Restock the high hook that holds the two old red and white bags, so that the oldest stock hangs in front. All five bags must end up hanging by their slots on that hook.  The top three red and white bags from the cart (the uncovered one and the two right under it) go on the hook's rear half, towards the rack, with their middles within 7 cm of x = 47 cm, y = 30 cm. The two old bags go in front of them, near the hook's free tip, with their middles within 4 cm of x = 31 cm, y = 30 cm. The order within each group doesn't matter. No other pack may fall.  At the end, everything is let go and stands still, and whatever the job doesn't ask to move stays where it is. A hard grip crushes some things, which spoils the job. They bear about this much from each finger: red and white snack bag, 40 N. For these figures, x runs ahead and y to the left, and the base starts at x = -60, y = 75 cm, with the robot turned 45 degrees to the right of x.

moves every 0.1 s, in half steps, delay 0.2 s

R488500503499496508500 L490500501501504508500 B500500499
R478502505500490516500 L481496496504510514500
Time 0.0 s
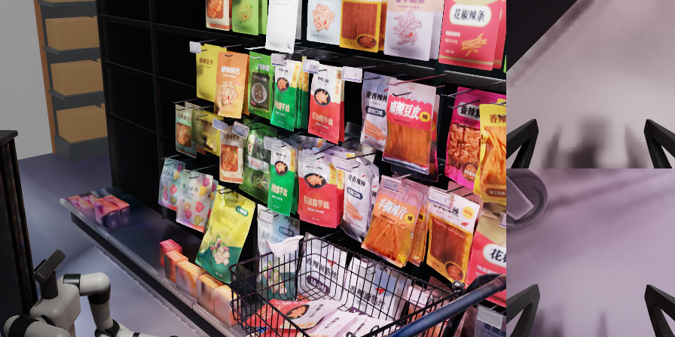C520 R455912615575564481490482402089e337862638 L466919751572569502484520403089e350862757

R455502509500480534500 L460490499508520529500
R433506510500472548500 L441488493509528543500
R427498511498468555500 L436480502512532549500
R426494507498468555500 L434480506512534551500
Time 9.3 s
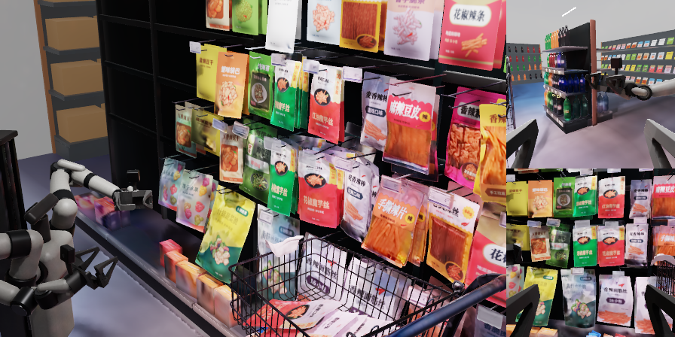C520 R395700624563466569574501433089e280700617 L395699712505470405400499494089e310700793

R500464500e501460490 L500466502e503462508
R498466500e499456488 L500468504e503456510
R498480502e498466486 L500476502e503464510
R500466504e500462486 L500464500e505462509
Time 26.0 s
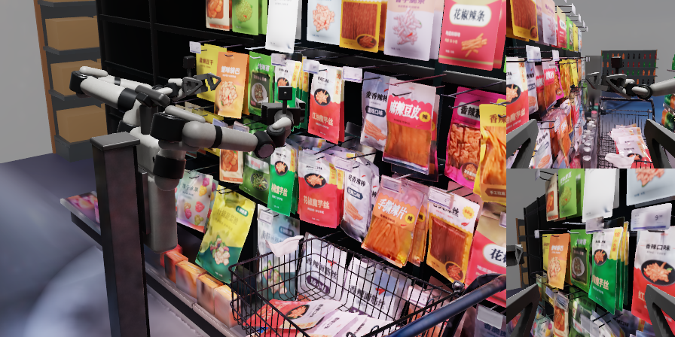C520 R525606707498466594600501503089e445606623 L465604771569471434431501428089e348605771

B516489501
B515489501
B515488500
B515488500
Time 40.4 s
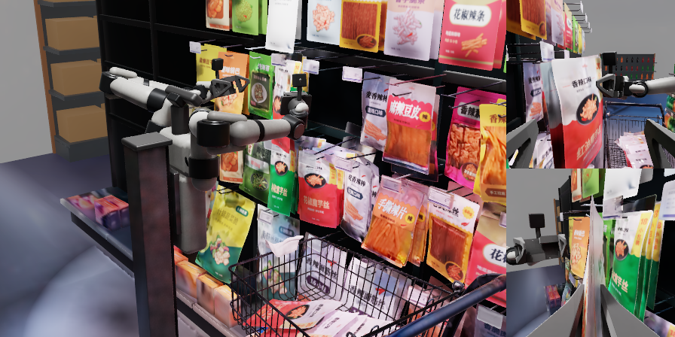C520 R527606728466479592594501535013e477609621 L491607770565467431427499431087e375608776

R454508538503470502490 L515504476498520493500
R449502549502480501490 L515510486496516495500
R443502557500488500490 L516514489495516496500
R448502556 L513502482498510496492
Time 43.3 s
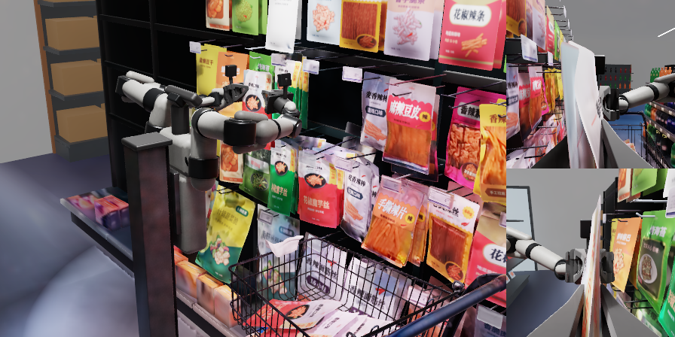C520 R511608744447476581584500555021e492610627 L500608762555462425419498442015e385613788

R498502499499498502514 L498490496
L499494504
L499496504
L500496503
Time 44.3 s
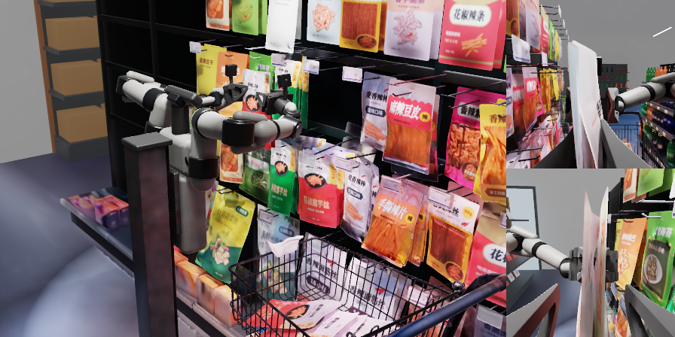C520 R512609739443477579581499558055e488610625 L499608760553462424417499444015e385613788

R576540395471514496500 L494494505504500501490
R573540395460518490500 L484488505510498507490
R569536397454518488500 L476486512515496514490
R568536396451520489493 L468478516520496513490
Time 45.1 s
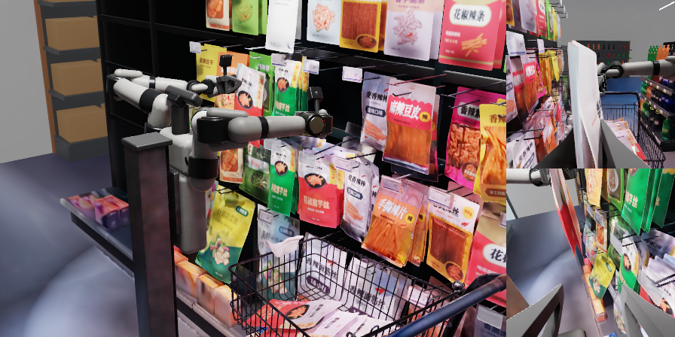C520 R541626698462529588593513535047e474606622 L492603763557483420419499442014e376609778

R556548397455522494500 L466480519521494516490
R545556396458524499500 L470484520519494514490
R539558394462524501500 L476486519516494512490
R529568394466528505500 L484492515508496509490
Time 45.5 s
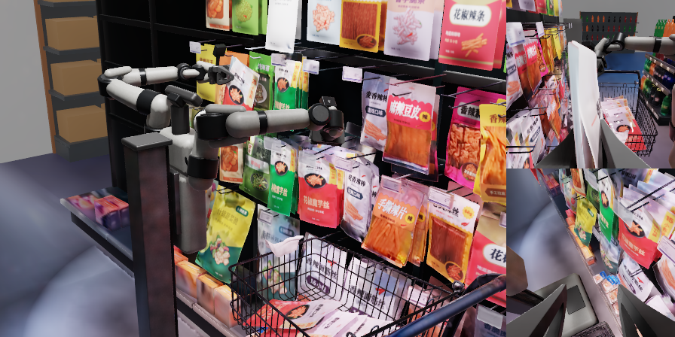C520 R552636677477558578597516517043e474604623 L486599765560500420420500440014e371608772

R520572396470530507500 L488494509506498505490
R512582394476534509500 L494498508
R508590392477538510500 L497498508
R498594392480538513500 L498500509
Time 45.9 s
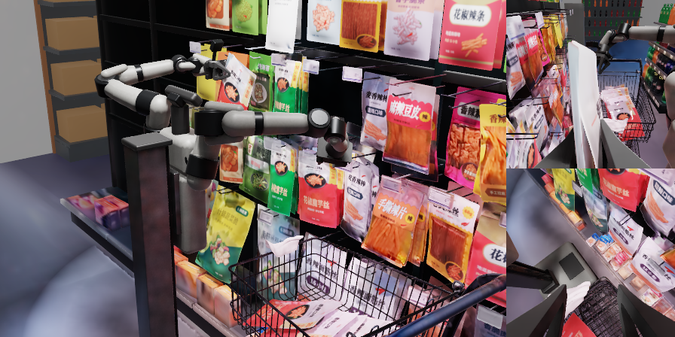C520 R556651657487572568597522495043e472603624 L483597766561506421421500439014e370608770

R494594394482540514500 L498502509
R491598391481540516500 L498500509
R492596394479538514500 L498500506
R490594390477530510500
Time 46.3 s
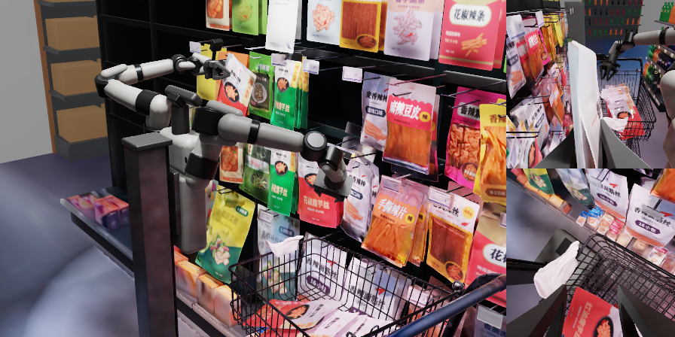C520 R555670637496579561590530467043e472603625 L483597767561506421421500439014e370608770

R485592389474524511500
R486588392470514507500
R486586392466508505500
R481584391463502503500
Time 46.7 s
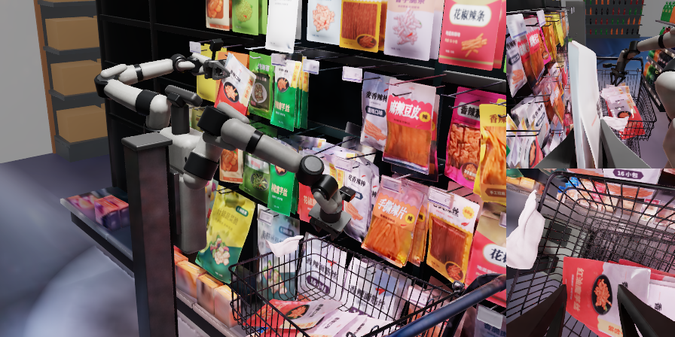C520 R552689615500589546580528447043e478604626 L483598767562506421421500438014e370608770

R480580390462496501500
R484566408466494502500
R486554422473496503500
R494536451483496500500
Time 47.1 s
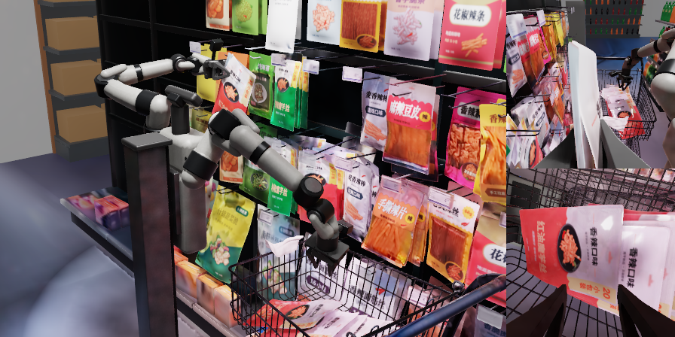C520 R547704593497597522579516441043e485607626 L483598767562506421421500438014e370608770

R495524466487498500500
R501508486493498500500
R500502493
R501500496
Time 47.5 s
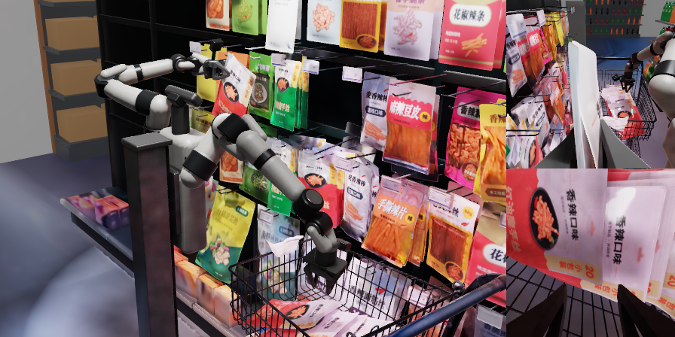C520 R546710586496599514580511441043e489610627 L483598767562506421421500438014e370608770

R501500496
R501500496
hold
hold
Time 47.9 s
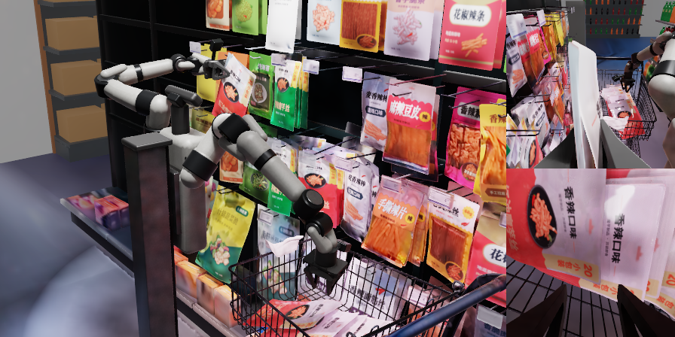C520 R546710586497599513580511441043e490610627 L483598767562506421421500438014e370608770

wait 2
R498510496505500506500
R496522492510500513500
R492544491520498527500
R493558492527496535500
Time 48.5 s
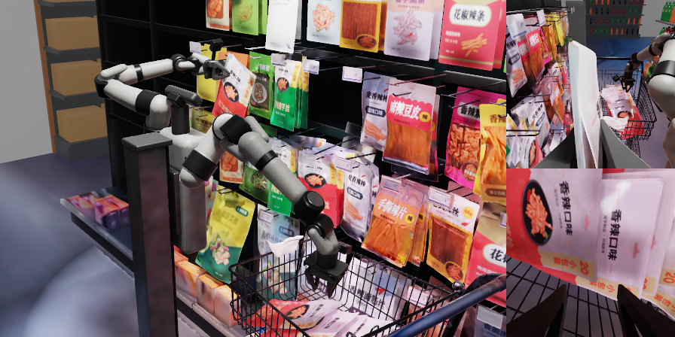C520 R546712583494599515580514442043e495615627 L483598767562506421421500438014e370608770

R492568491525498536500
R488572496525498536500
R484562508518498526495
R472558517508498516495
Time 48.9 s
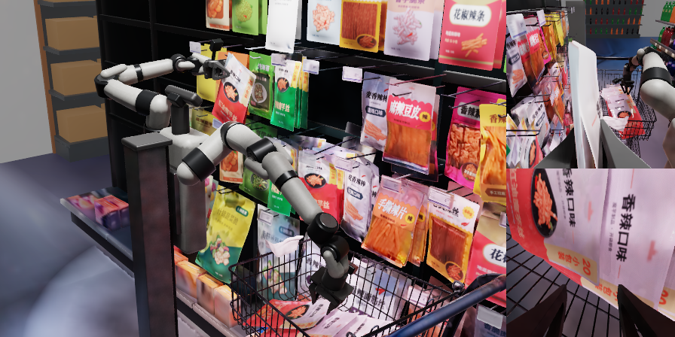C520 R546722580473591530575540447043e510632630 L483598767562506421421500438014e370608770

R477540520504498508500
R488524513
R492516511
R496510509
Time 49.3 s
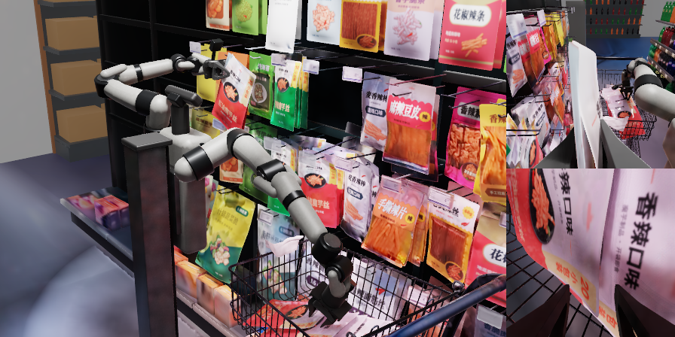C520 R542731582466588533572547449038e514644632 L483598767562506422421500438014e370608770

R498502506501500498493
R501498506501500498493
R501498506503502500486
R502496504503502500486
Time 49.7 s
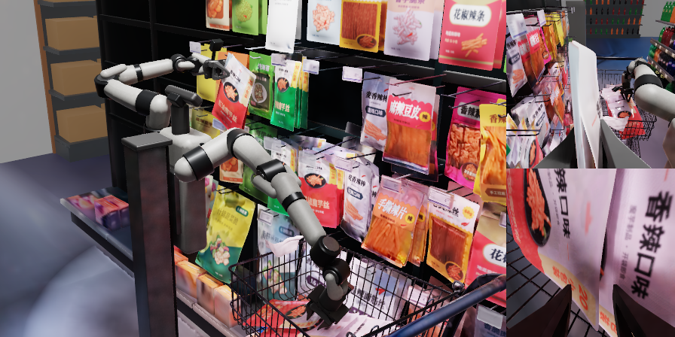C520 R541733583465588532572547449030e514644632 L483598767562506422421500438014e370608770

R502496504503500500486
R504496505503500500489
R502496504501500498491
R502496504500500500492
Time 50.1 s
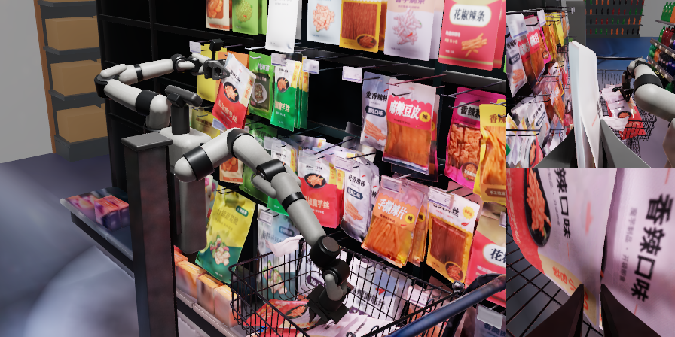C520 R541733583466588533572547449013e514644632 L483598767562506422421500438014e370608770

R502496501500500500493
R499498502502500501493
R500498497500500500495
R500498500500500500495
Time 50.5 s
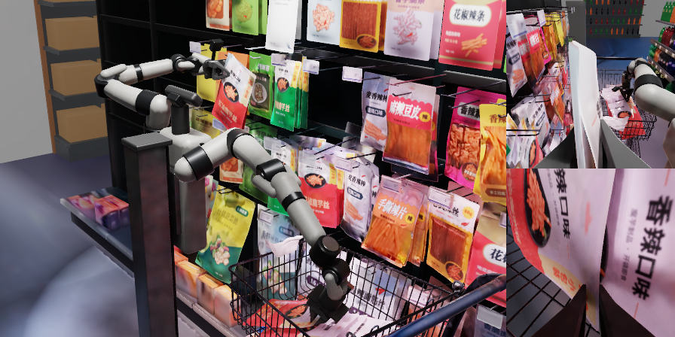C520 R541733583466588533572547449010e514644632 L483598767562506422421500438014e370608770

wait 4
R498490503
R494482505
R488470509
R487462510
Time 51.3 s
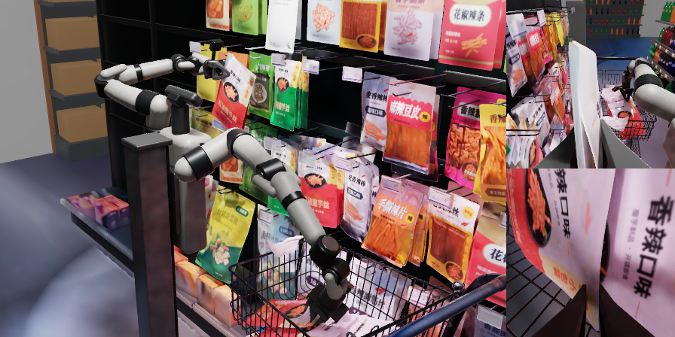C520 R541731584466588534572547449009e513641631 L483598767562506422421500438014e370608770

R482454514498500499492
R479450514498500496493
R472444521498500493494
R465440527494500491494
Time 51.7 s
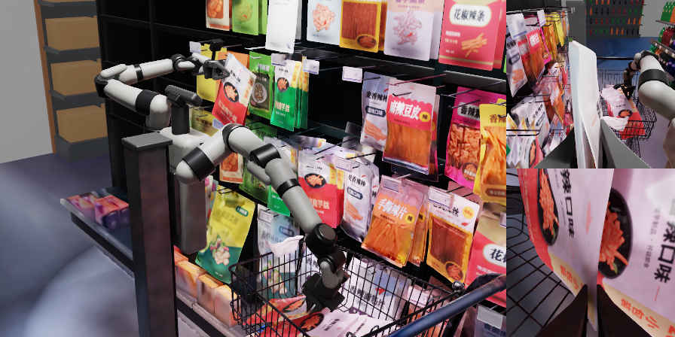C520 R537723586467589533573546449007e506628629 L483598767562506422421500438014e370608770

R456434532493500490495
R451434536492500487514
R446436539494500485496
R445438541492500484495e388426516
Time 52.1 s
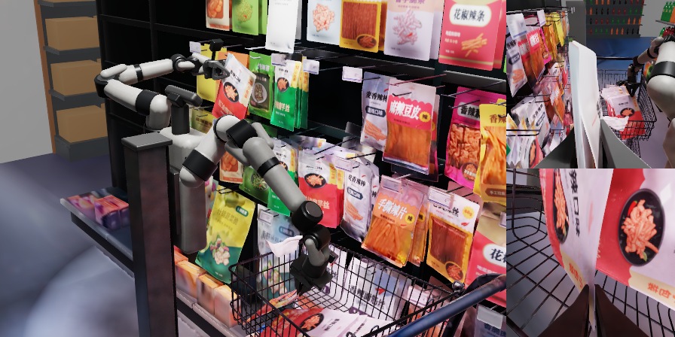C520 R529711592474592528576538446006e489611627 L483598767562506422421500438014e370608770

R441440536487502480495e387430531
R437444535483502480500
R440460527488504483507
R447472521492504487508
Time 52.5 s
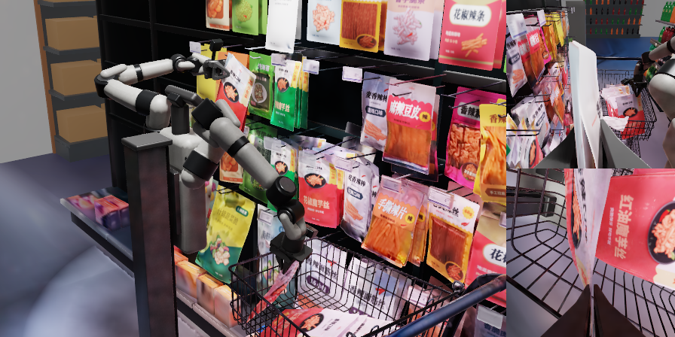C520 R518701602484596522580526446002e468598631 L483598767562506422421500438014e370608770

R455486517500504487515
R456496522504504488510
R453508523510504487509
R452514524514502485505
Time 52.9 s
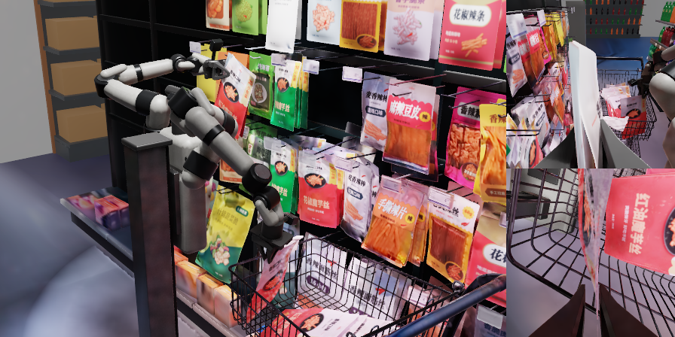C520 R508698606493597521580518443016e453594636 L483598767562506422421500438014e370608770

R461510516524506478500
R474500508530508473500
R481494496535510469500
R483494500540508470500
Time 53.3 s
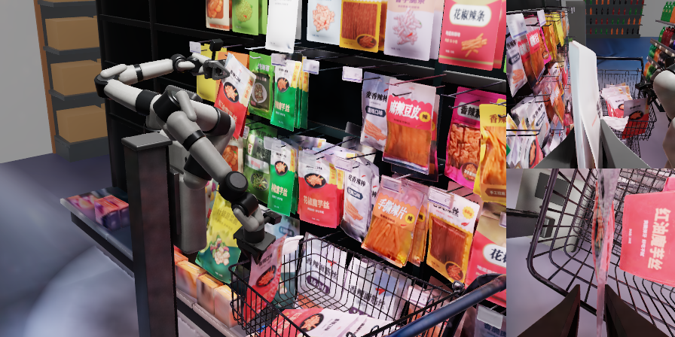C520 R501701611507593536581516444020e442598636 L483598767562506422421500438014e370608770

R484494501539508471495e468546473
R489494502537506470495e475546476
R490498503527502480495
R496498502520502487500
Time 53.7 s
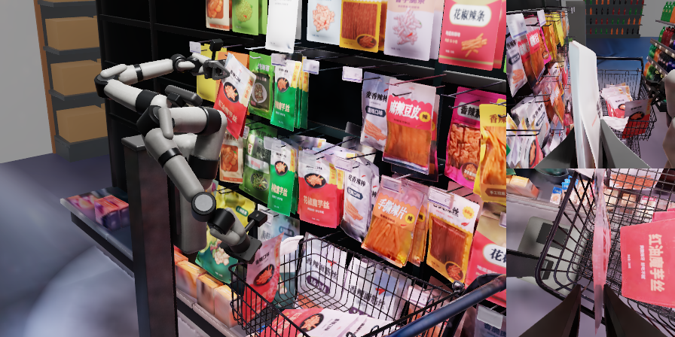C520 R497700610528576559581514443015e433607632 L483598767562506422421500438014e370608770

R501496506509500494500
hold
hold
hold
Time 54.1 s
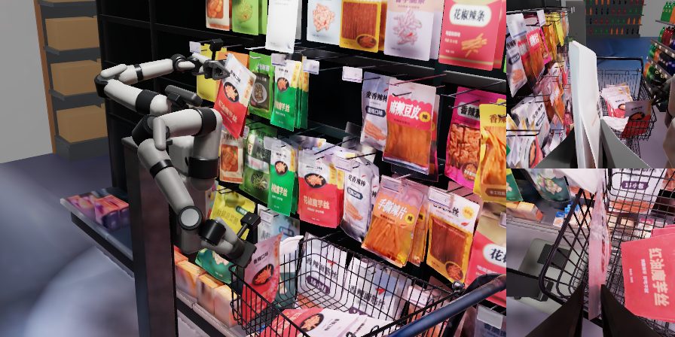C520 R497699611533569564581514443014e431612630 L483598767562506421421500438014e370608770

R497500500500500500494
R497500500500500500494
R497498500500500500492
R499498502500500500493
R499500502500500500495
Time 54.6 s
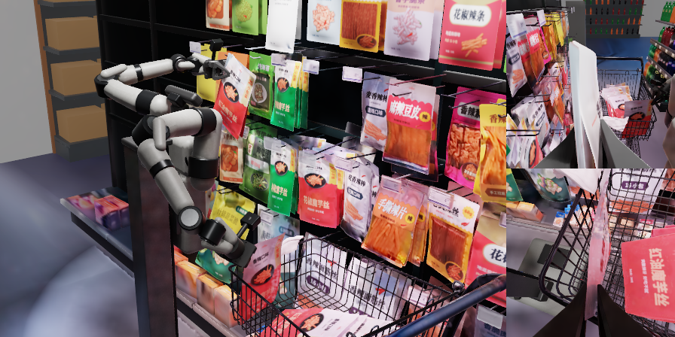C520 R497699611533569564581514443006e431612630 L483598767562506421421500438014e370608770

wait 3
R497486500
R497476500
R506446495
R514422491498496499497e526450522
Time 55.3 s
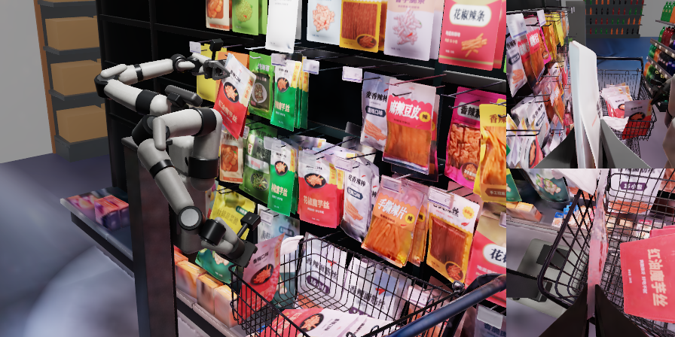C520 R497698611534569564581513442004e432610631 L483598767562506422421500438014e370608770

R549408471495496494497e540454510
R573408459493494490498
R591402465493490490498
R591402478494490491499
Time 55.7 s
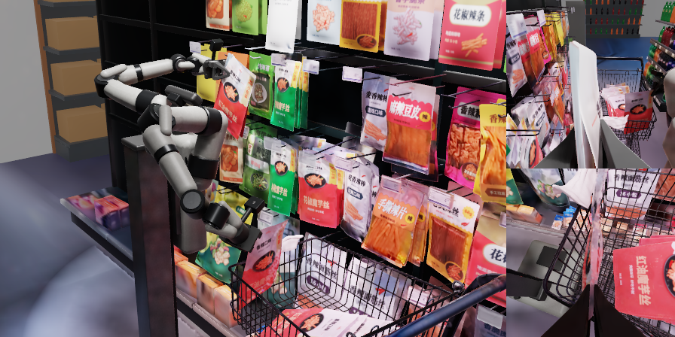C520 R504682606534570563583509445002e436604633 L483598767562506422421500438014e370608770

R590402507496484492499
R588400526498482496499
R587400544500480497499e545468506
R588404556500478497499
